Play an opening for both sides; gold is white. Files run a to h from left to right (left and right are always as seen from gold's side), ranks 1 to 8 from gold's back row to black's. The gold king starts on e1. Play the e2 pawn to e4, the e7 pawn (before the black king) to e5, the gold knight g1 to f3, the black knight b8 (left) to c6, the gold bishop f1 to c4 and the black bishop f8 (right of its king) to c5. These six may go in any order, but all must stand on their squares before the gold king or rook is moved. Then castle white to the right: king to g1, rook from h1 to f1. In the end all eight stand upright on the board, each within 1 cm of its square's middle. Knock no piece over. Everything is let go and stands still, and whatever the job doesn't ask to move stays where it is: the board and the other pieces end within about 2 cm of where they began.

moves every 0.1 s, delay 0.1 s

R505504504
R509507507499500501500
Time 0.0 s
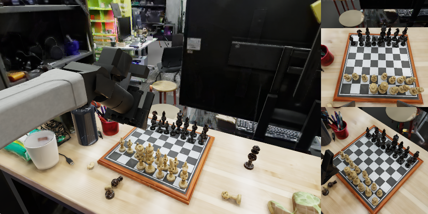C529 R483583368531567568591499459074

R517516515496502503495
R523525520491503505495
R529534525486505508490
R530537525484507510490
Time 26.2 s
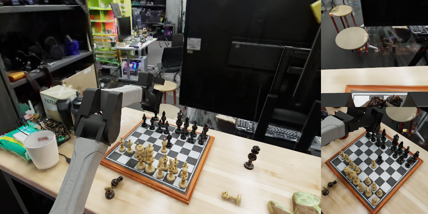C529 R498615449536555575590500457022

R489457495498500500500
R488456482498500501500
R492469467496500501500
R497466458
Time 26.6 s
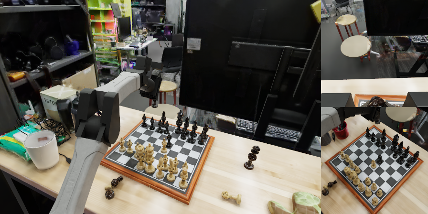C529 R496602450535554577591501458022

R499468455
R500471458505500499500
R505486465508500498500
R510500472508500497500
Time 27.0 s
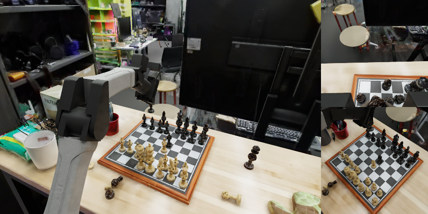C529 R492600434534560573591500458022

R513513483509500497500
R515519492509499497500
R516526502508498497500
R517529509508498497500
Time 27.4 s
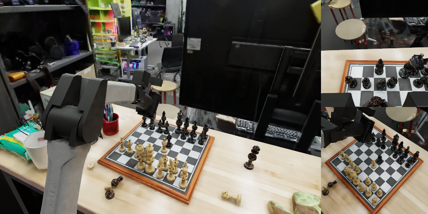C529 R494613424534562571590500457022

R516522515508498497500
R513525516506499497500
R508520511504499498500
R505512508503499498500
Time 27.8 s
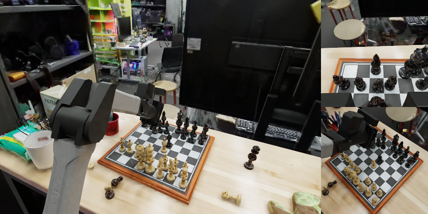C529 R498621426534559573590501457022

R505503506503499498500
R505500507504499498500
R505501505503499498500
R504504504
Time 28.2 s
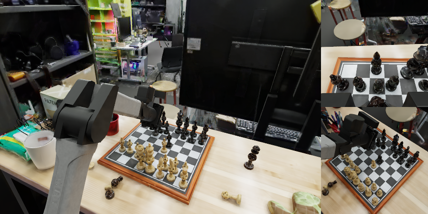C529 R498624427534558574591501458022

R504505502
R504505502
R504505502
R504505502
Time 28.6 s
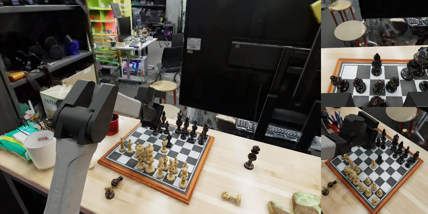C529 R498624427534557575591501458022

R504504501
R503502500
hold
hold
